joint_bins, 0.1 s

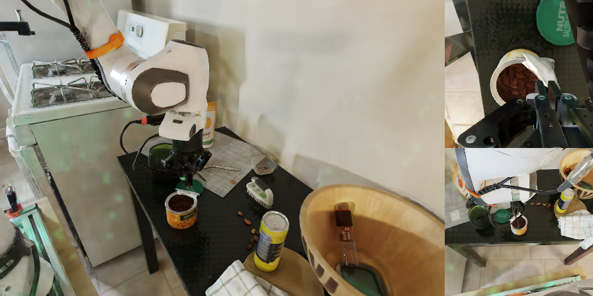R joints 0 -1 -3 -154 -1 151 100, 400 -16 112, -5 0 -100, 98 -20 -5, 9. Camera 124 -424 537, 59 60 -54, 73 -68 5

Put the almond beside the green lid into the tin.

127 129 128 125 127 133 128 0
